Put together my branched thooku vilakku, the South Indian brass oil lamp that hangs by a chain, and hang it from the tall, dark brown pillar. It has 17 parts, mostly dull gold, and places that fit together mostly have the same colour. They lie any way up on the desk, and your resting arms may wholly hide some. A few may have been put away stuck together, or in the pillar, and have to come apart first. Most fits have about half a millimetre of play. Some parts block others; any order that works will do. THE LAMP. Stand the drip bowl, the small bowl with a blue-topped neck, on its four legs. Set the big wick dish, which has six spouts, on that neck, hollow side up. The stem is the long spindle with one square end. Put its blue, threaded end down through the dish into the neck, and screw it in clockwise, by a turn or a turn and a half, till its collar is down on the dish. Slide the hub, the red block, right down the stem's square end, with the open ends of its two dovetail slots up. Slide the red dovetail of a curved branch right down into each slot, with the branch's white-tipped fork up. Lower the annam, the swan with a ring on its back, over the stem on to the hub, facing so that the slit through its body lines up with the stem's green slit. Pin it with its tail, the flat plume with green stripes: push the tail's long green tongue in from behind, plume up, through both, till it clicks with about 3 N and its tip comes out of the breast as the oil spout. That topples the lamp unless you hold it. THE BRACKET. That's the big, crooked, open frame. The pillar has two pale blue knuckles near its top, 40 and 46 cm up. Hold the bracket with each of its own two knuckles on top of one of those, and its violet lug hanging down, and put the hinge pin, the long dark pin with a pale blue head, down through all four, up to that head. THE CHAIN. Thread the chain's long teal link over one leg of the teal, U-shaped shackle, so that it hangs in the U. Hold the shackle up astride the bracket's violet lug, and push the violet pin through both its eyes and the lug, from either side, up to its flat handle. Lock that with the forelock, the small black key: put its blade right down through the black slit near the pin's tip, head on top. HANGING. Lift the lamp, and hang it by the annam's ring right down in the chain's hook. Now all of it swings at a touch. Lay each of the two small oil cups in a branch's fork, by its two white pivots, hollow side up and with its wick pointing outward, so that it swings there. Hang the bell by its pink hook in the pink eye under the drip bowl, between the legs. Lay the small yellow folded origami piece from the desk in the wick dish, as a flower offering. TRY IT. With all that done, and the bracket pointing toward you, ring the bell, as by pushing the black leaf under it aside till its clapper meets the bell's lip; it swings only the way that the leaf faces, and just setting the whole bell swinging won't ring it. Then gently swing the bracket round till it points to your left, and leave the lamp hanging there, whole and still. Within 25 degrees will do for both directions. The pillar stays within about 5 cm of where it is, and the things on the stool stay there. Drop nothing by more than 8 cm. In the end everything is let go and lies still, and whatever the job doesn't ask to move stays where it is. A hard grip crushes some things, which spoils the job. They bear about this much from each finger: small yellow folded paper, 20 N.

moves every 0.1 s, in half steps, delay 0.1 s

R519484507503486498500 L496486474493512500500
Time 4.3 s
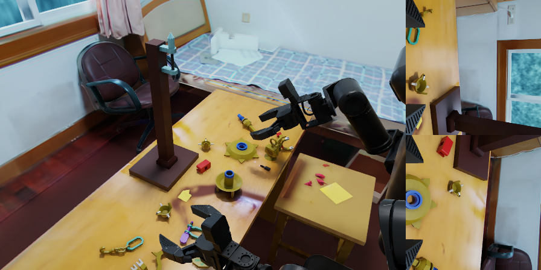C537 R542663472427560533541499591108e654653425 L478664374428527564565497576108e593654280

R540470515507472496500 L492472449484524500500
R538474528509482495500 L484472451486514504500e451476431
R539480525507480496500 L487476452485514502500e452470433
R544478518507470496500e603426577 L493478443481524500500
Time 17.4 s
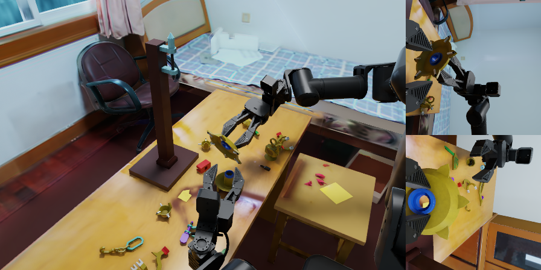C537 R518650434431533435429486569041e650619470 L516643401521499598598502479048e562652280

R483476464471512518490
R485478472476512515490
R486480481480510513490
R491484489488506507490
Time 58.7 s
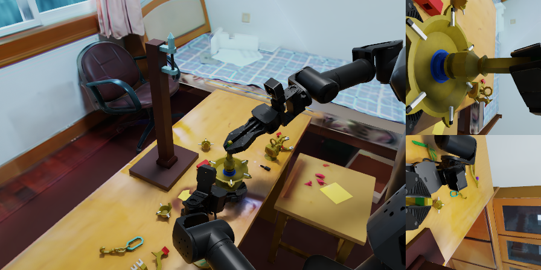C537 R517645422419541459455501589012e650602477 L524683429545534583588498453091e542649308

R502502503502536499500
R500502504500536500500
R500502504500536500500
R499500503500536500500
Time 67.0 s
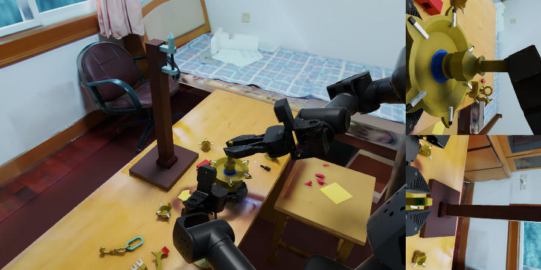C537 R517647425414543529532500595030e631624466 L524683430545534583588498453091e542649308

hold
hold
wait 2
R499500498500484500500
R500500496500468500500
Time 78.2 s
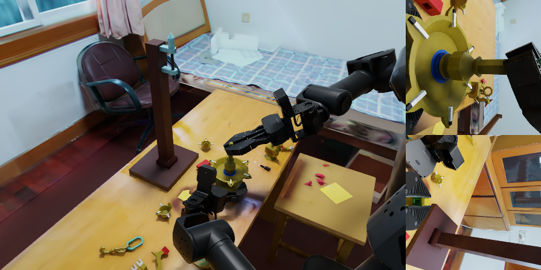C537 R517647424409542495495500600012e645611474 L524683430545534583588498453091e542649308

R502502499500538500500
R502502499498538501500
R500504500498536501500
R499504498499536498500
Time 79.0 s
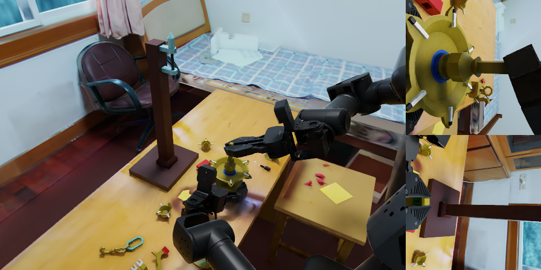C537 R517647425414542529532501595012e632625466 L524683430545534583588498453091e542649308

R499502498
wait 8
R502502499500500500520
R502502499500500500520
R500498500501500502515
R499494503501500502506
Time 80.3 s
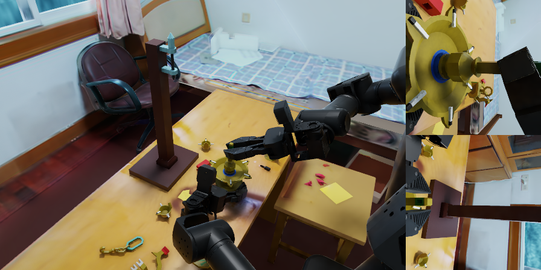C537 R517648425414543529532501595030e632625466 L524683429545534583588498453091e542649308

R499496503
hold
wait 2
R499498498500484500500
R500498496500468500500
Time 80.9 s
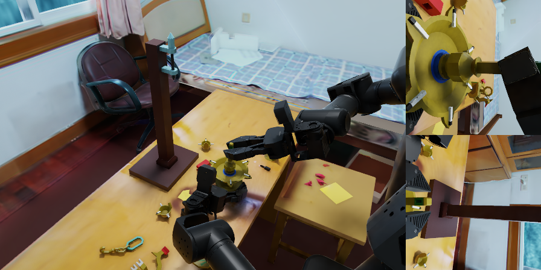C537 R517648423412542520523501597031e635621468 L524683429545534583588498453091e542649308

R501498506503466501500
R501498506503466501500
R501498506503466501500
R501498509503466501500
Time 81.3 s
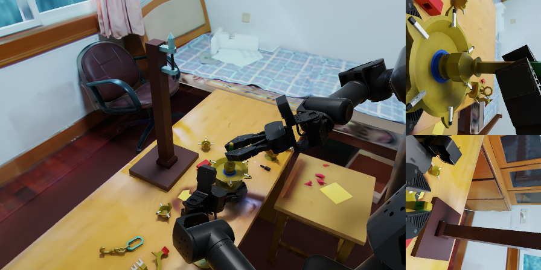C537 R517648422409542498499501600031e643614473 L524683429545534583588498453091e542649308

R501500509502466499500
R499500510502466499500
R499498510503466501500
R499500510501466502500
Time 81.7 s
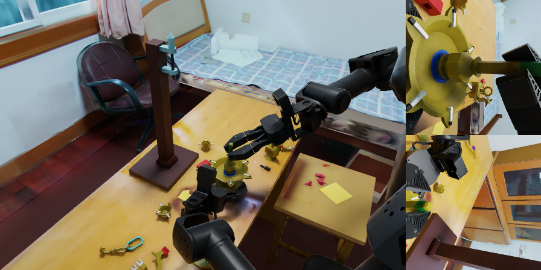C537 R517648421413542473471501596031e649606476 L524683429545534583588498453091e542649308

R499500510501466502500
R498500508503466501500
R498498508503466501500
R496498509500466500500
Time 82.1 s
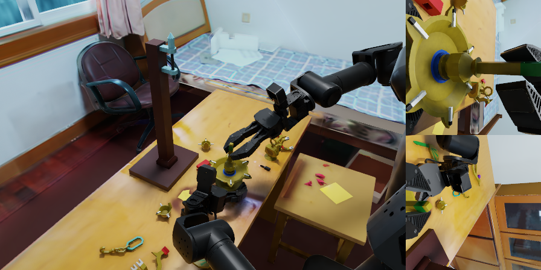C537 R518648421426542448443501582031e649603477 L524683429545534583588498453091e542649308

R496500505500464500500
R495500503501464502500
R497500502501466502500
R498500504500466500500
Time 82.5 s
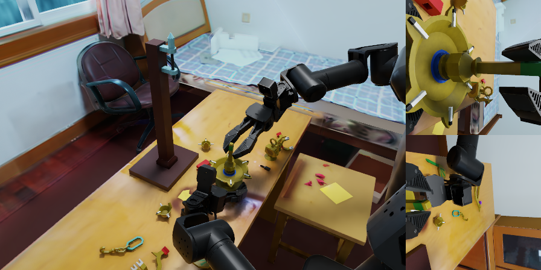C537 R519648420443542429423501563031e642604477 L524683429545534583588498453091e542649308

R497500502500464500495
R495502503500464500495
R496502500500466500492
R496500500501466502494
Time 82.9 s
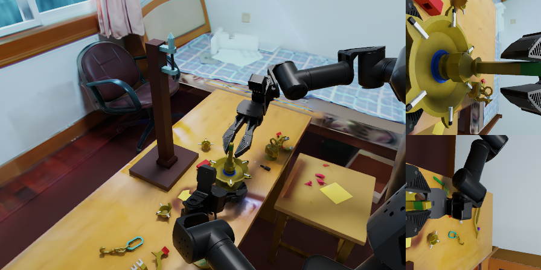C537 R520648420462542418410501543026e634606476 L524683430545534583588498453091e542649308

R496500500501480502483
R492502502500496500485
R498504501500500500490
hold
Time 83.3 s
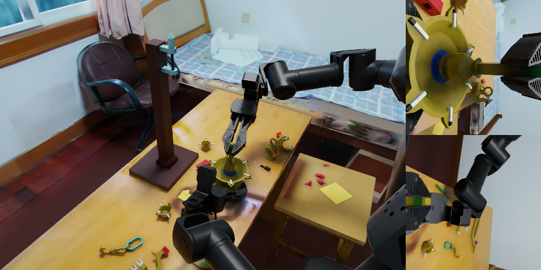C537 R519648420468542415406500535012e628607474 L524683430545534583588498453091e542649308

hold
hold
R497500499499516498500
R496500500499532498500
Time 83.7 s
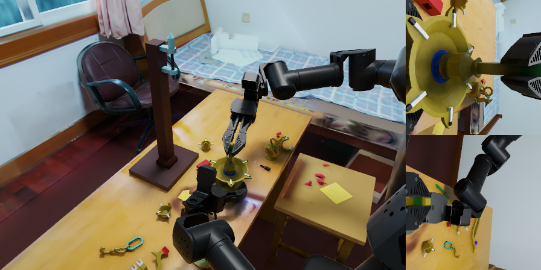C537 R518647420465542416408500539012e631606475 L524683430545534583588498453091e542649308

R501500502500536500500
R502498503502536499500
R500498504502538499500
R500498504500538500500
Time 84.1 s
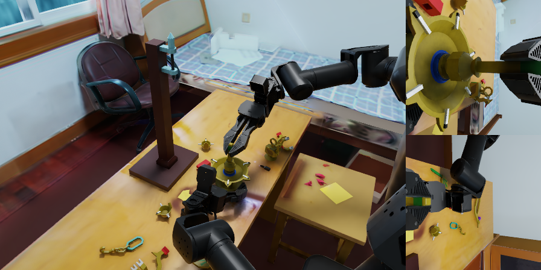C537 R518648421443542429422500563012e641604477 L524683430545534583588498453091e542649308

R501498502500536500500
R501496502500536500505
R503496501500520500500
R504498500
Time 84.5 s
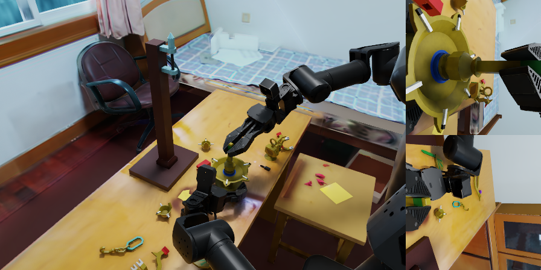C537 R517648421428542444439500579014e648603477 L524683430545534583588498453091e542649308

hold
hold
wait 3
R500498500500500500522 L499500498500500500517
R500498500500500500522 L499500498500500500517
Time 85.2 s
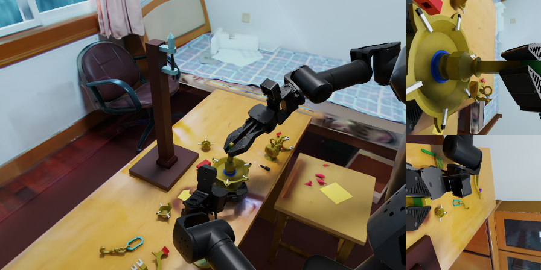C537 R518647421429542444439500579018e648603477 L524683430545534583588498453092e542649308

R500498500500500500517 L499500498500500500516
R500500500500500500507 L500500500500500500509
hold
hold
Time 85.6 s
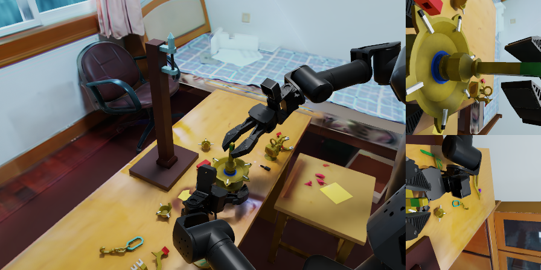C537 R518647421429542444439501579035e649602478 L524683430545534583588498453108e541649307

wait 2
R513492511 L492494484
R527484521 L483488468
R531480528 L477486462
R526484524 L484486470
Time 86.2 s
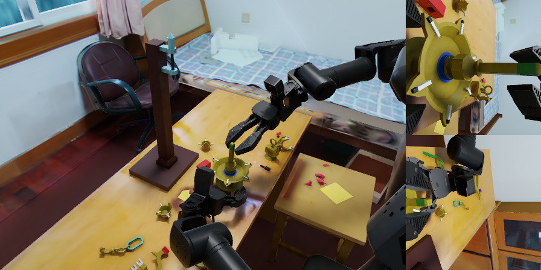C537 R522644425429542444438500579035e653600478 L521681424545534583588498453108e541649304

R522488517 L487488475
R517490513 L490490480
R515490509 L492492484
R512492509 L494494487
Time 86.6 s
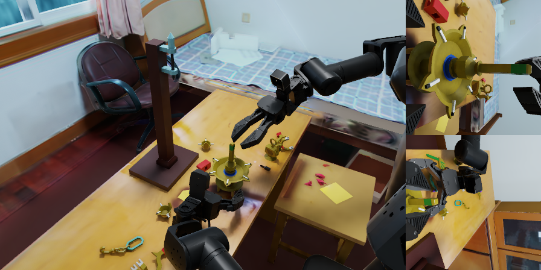C537 R526642428429542444439500579035e657597478 L519679420545534583588498453108e540648301

R511492507 L494494487
R510494508 L494494487
R510492508 L494494487
R509494506 L495494489
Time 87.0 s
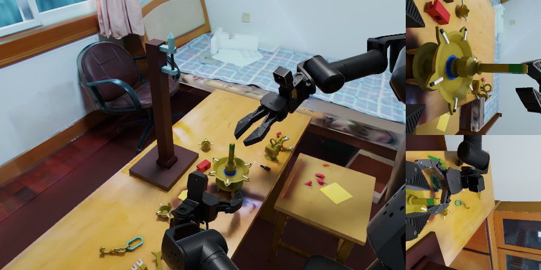C537 R528641430429542444439500579035e659595478 L518678418545534583588498453108e540648299

R505496501 L499496494
hold
hold
hold
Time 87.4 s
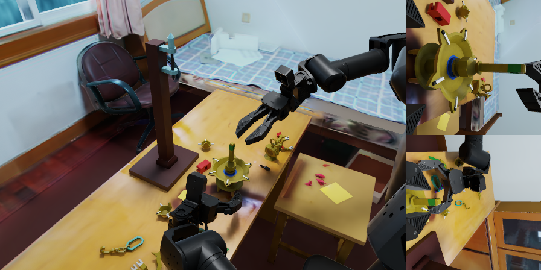C537 R528641430429542444439500579035e662594478 L517678417545534583588498453108e539647297

hold
R520506521502502503500 L484500482491502505486
R540512543503502505500 L466500464481502511486
R547522546504504502500 L463496466481502514488
R546524549507504503500 L468494466481504514479
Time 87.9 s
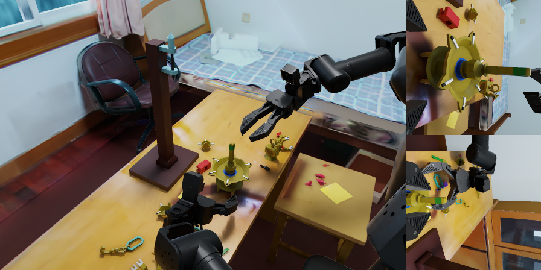C537 R534641436426540446440497580035e666591477 L512678411543545578588498452095e536644295

R549524550507502503500 L465498463477504516484
R545524547504504502500 L465494465481502514488
R545524547504504502500 L468494470481504514491
R551524549505504504500 L466498467479504515495
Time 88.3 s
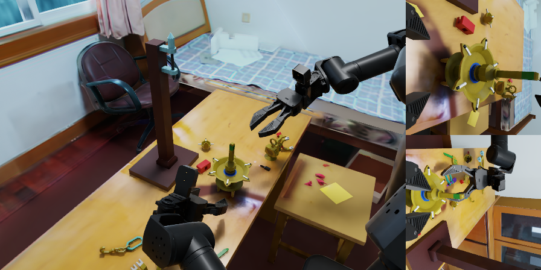C537 R544644446423539449441490580035e674586474 L505679403539562567587499450078e529638292

R546522549505504501500 L466494471481504514500
R548524548505502501500 L469496477481502514500
R549520550505502504500 L471496483479502515500
R548526548504504502500 L474496488481504514500
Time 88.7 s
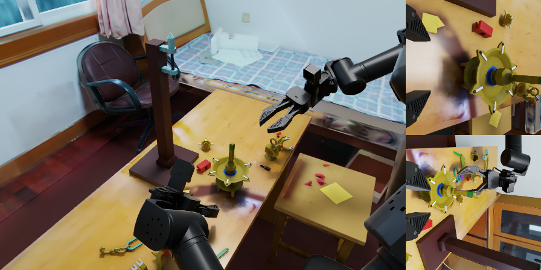C537 R553647456421538451443485581035e678582473 L498678397534575556586500449076e524633293

R547524546505504504500 L475496497481504514500
R549524550505504504500 L474498500478504514500
R548524548505504501500 L479496504480504513500
R527518526 L477496516477504516500
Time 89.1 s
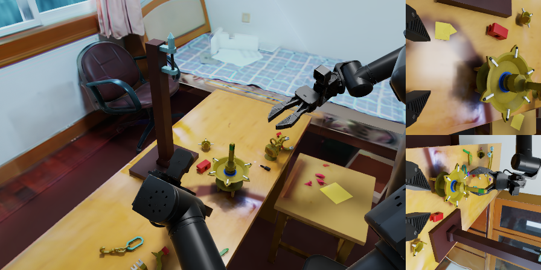C537 R561650464419536454445481582035e680581472 L494678397528585545585500447076e519628298

R510510508 L475496525472504519500
R502504499 L478492541470506520500
R502504499 L479494550469504521500
R502504499 L483496553472504519500
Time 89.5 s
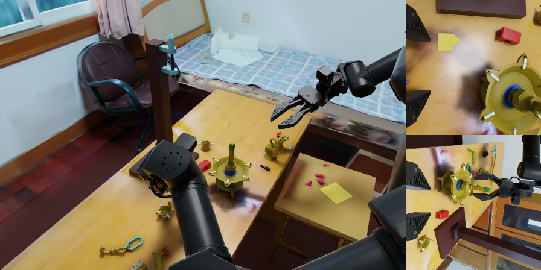C537 R562651465419537455446481582035e681581471 L489678403516596524584500445076e515622312

R502504499 L486496546477504516500
L486496534480502513500
L491498520488502507500e493464539
L491498515491500508500e494464532
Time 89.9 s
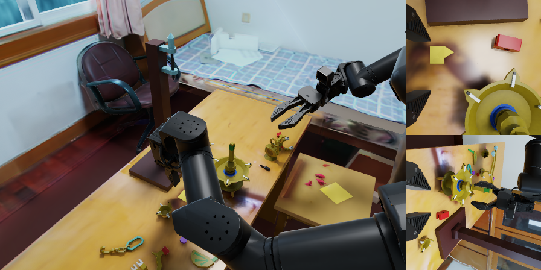C537 R562651465419537455446481582035e681581471 L488677411509599511582499443076e514614329

L485498514487500510500
L494496520491502508500
L492498514493502507500
L491500512491502505500
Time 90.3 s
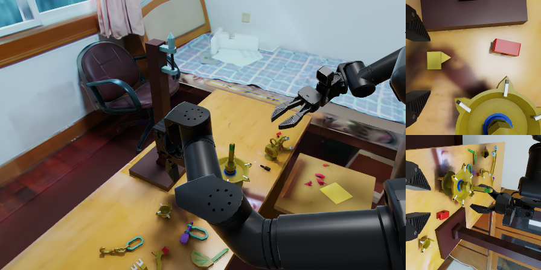C537 R562651465419537455446481582035e681581471 L486677414504600505582499443076e515610335

L495498515491502505500e505472535
L492496514493500507500e503470531
L488496507493500507500
L495498503
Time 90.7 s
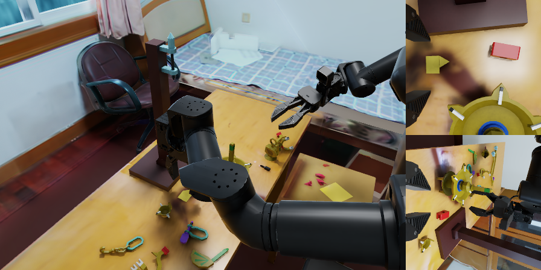C537 R562651465419537455446481582035e681581471 L486677417501600500582499442076e516606340

hold
hold
hold
L497520499501500502495
L500538500501500502495
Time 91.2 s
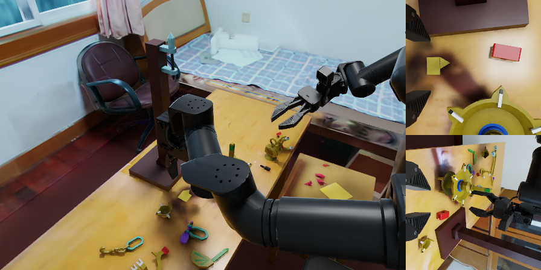C537 R562651465419537455446481582035e681581471 L485678417500600500582500442076e516606341

L502532496500500500494
L502526499500500500494
L500528500500500500494
L502530499499500498494
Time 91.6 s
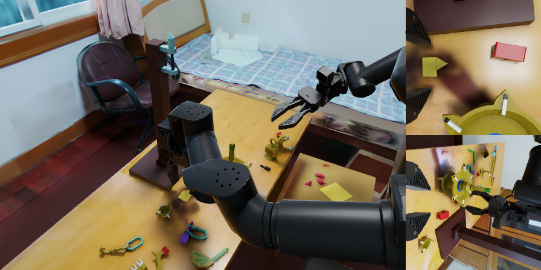C537 R562651465419537455446481582035e681581471 L485684416500600499582500443069e517609341

L502524499500500500494
L500514500500498500494
L502512499500500500494e499494503
L501514502500500500494e499494503
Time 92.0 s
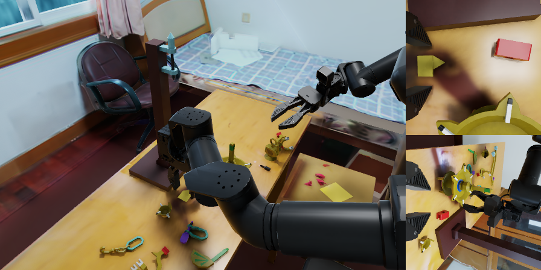C537 R562651465419537455446481582035e681581471 L486688416501600500582499443062e518610342

L495514499499500503494
L497514499500500500494
L502512499500500500494
L502508499500500500494
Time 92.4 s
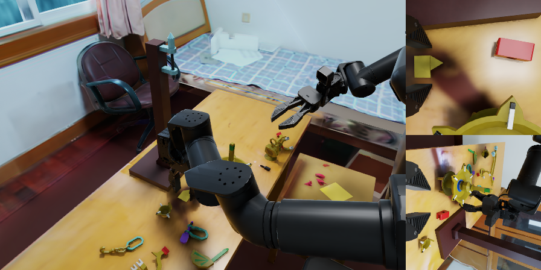C537 R562651465419537455446481582035e681581471 L485690416500600499582499443055e518610342

L501504502500500500494
L500502500500500500494
L500500500500500500494
L500500500500500500494
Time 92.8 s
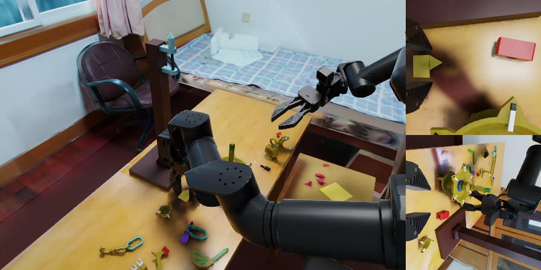C537 R562651465419537455446481582035e681581471 L485690416500600499582499443048e519610342

L500502500500500500494
L500500500500500500494
L500500500500500500494
L500500500500500500494
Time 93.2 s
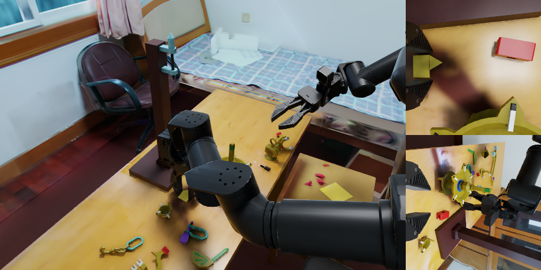C537 R562651465419537455446481582035e681581471 L485690416500600499582499443041e519610342

L500500500500500500494
L500500500500500500494
L500500500500500500494
L500500500500500500494
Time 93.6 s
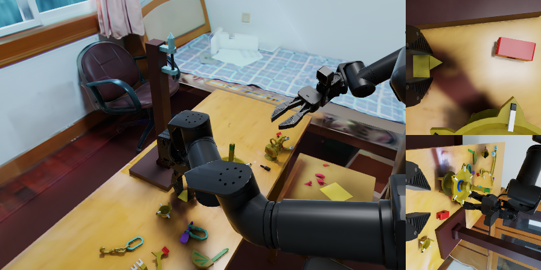C537 R562651465419537455446481582035e681581471 L485690416500600499582499443035e519610342

hold
hold
hold
L500500500500500500507
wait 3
L502462499
L502422499500502500500
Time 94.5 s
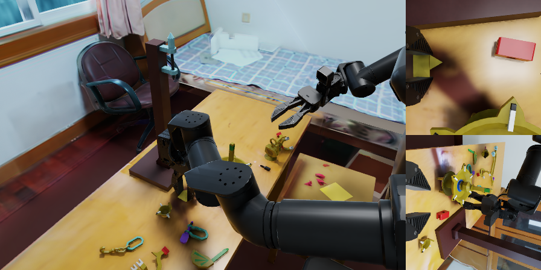C537 R562651465419537455446481582035e681581471 L486689415501600498582498443035e517609340

L502410487502518503500
L507422473502532503500
L513448459500538500500
L515460460501540502500
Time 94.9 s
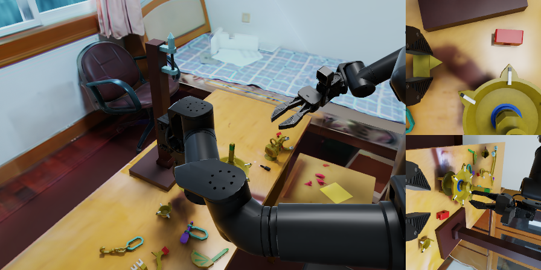C537 R562651465419537455446481582035e681581471 L488673411501600499570499429035e512603332

L517470459501538502500
L517472459500538500500e479466447
L518474461500540500500e482462452
L513474459499540503500
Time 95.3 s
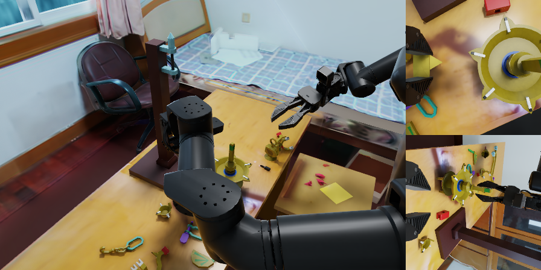C537 R562651465419537455446481582035e681581471 L492667401500600500544499410035e507598320

L519478465499538503500
L521478469498538501500
L521480478500540500500
L522482482500538500500
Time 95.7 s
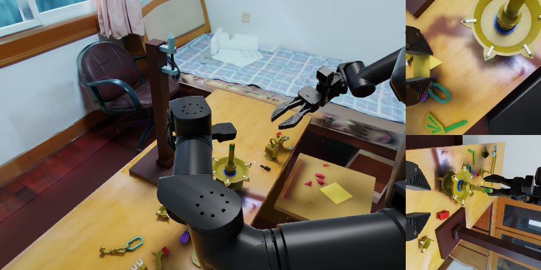C537 R562651465419537455446481582035e681581471 L496663395500600499516499401035e506594314

L526484489500538500500e496472490
L527486495501538502500e496468498
L526488500499538503500
L531492505498538501500
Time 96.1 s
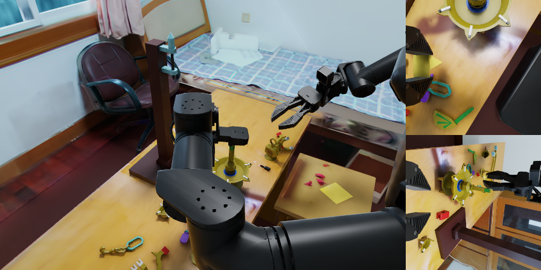C537 R562651465419537455446481582035e681581471 L503661395499600500488499401035e505591314

L534494517500540500500
L534496521500538500500
L537498529501538502500
L538500535501538502500e507480550
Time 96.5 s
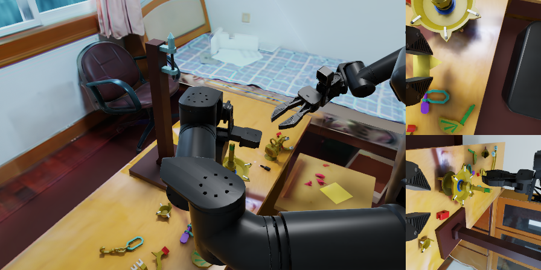C537 R562651465419537455446481582035e681581471 L510661399499600500463500407035e506590320

L539500537498538501500e511478557
L536500536499538503500
L535502535501534502500
L528502530500528500500
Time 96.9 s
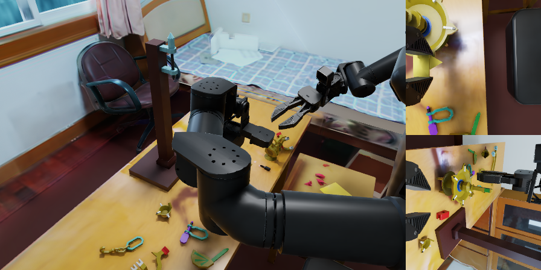C537 R562651465419537455446481582035e681581471 L518661406499600501439500421035e508588330

L522502524498524501500
L510502513498512501500
L509502511500510500500e506486517
L509500511500512500500e507486519
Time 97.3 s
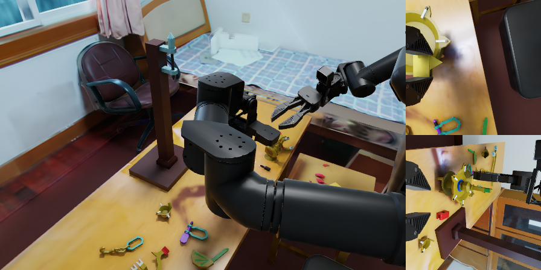C537 R562651465419537455446481582035e681581471 L522661410499600500429500430035e511587337

L509498511499512503500
L508500509501510502500
L509500511500510500500
L509500511500508500500
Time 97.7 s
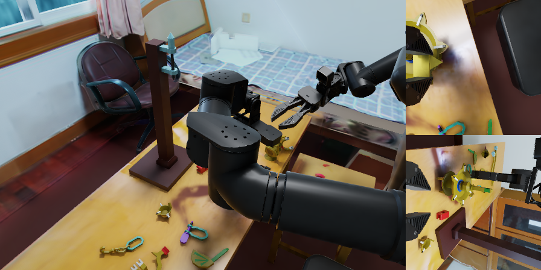C537 R562651465419537455446481582035e681581471 L524661412499600500424499435035e512586340

L509500511500508500500
L506500506500506500500
hold
hold
